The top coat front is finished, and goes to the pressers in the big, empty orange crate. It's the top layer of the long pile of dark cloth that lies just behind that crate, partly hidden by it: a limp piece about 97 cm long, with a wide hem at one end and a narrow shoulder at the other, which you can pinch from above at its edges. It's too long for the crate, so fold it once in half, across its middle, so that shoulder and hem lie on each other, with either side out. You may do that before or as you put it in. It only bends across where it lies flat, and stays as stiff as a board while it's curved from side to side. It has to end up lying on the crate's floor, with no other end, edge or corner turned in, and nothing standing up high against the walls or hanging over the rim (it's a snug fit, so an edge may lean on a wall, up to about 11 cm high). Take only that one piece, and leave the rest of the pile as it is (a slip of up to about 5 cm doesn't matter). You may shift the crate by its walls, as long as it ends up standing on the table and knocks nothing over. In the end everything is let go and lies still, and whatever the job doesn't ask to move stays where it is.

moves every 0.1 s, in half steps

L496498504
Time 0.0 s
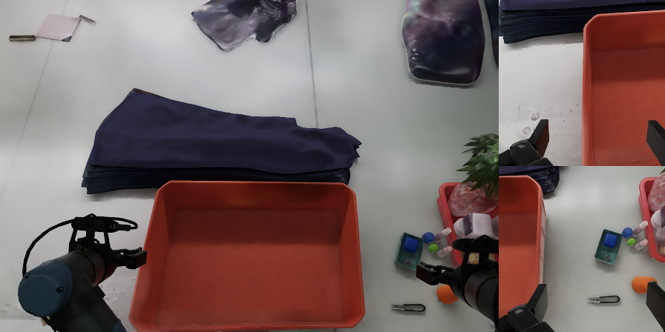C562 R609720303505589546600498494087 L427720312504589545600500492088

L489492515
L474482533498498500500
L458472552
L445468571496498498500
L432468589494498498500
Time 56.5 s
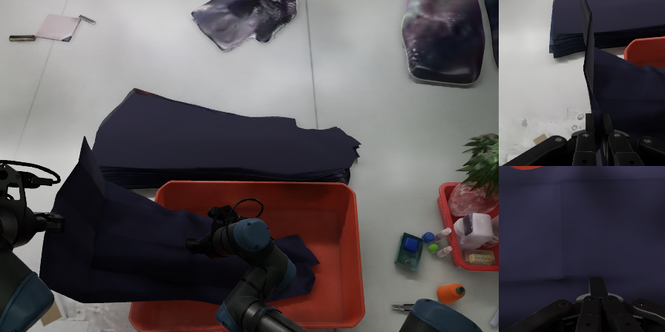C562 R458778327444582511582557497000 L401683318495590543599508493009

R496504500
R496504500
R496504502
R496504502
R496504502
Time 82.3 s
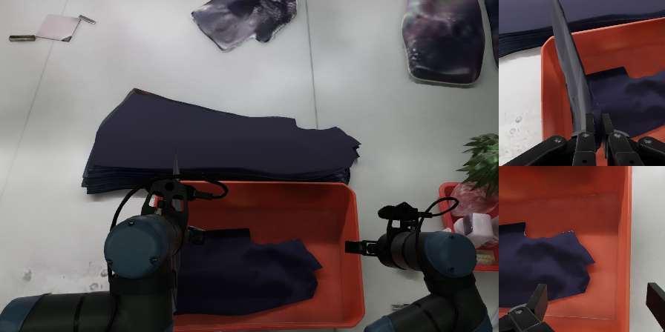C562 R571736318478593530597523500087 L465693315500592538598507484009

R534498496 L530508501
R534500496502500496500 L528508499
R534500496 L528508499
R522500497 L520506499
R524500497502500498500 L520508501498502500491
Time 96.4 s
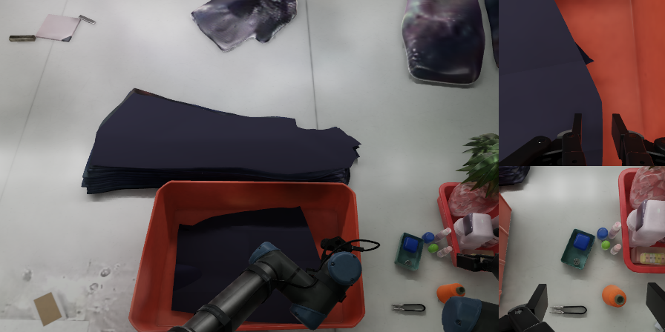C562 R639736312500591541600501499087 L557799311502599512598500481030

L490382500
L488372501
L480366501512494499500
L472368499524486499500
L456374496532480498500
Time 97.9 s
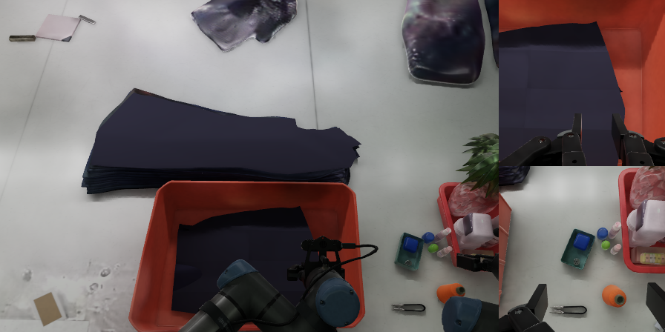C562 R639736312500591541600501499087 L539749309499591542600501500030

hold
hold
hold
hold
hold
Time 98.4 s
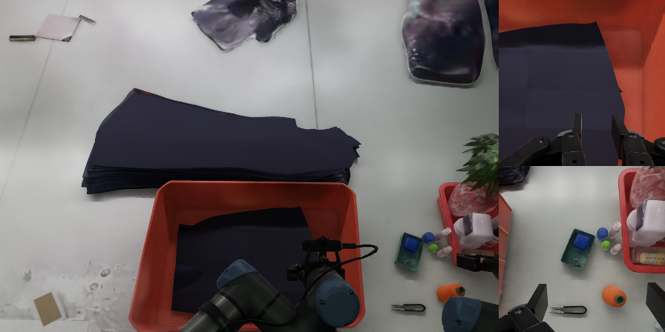C562 R639736312500591541600501499087 L539749309499591542600501500030

hold
hold
hold
hold
hold
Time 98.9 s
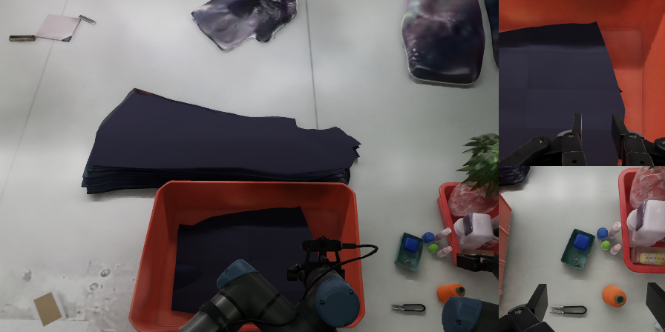C562 R639736312500591541600501499087 L539749309499591542600501500030

done
